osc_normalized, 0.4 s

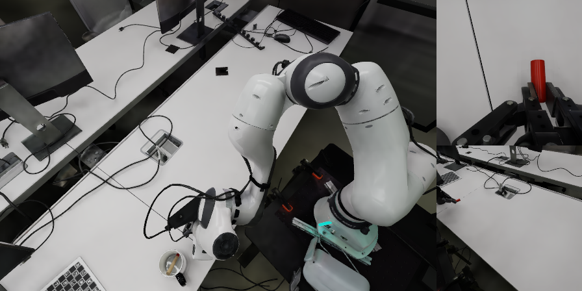R 355 390 52, 53 -1 -85, -3 -100 -1, 16. Camera 138 455 929, 39 -35 -85, -67 -74 0

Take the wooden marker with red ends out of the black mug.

[-0.003, -0.001, 0.003, 0.000, 0.000, 0.000, 1.00]
